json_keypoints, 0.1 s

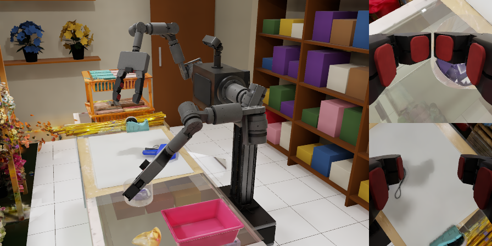R 594 -109 296, 33 39 -86, 77 -64 0, 106. L 716 513 65, 50 -41 -77, -64 -77 0, 2. Base. Head 0 50. Camera 913 1746 832, -32 -88 -34, -94 34 0
{"right": {"points": [554.9, -155.7, 399.8, 545.8, -68.5, 296.5, 642.3, -149.5, 296.4]}, "left": {"points": [656.6, 561.7, 157.2, 709.2, 504.3, 65.2, 723.1, 521.2, 65.2]}, "base": [0.0, 0.0, 0.000], "head": [-0.001, 0.872]}

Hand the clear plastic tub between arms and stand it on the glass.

{"right": {"points": [554.9, -155.8, 399.7, 546.0, -68.5, 296.5, 642.4, -149.5, 296.5]}, "left": {"points": [658.0, 561.2, 159.6, 711.2, 504.5, 67.6, 723.9, 520.0, 67.6]}, "head": [0.000, 0.870]}
